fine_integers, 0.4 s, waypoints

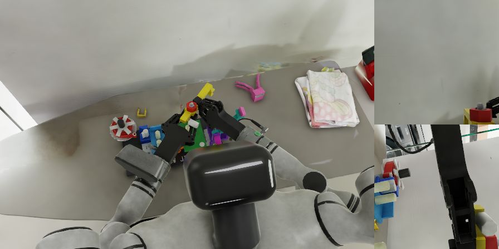R 355 -26 189, 80 60 -4, 12 -10 99, 10. L 327 2 179, 77 -64 0, -64 -77 0, 22. Camera -61 85 870, 47 -9 -88, -20 -98 0
35512,-2594,18911,9948,16716,17354,953,32663,246,17914,18206,-6590,18160,2214

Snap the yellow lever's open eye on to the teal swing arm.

35512,-2594,18912,9963,16715,17361,0,32683,276,17855,18216,-6586,18165,3364
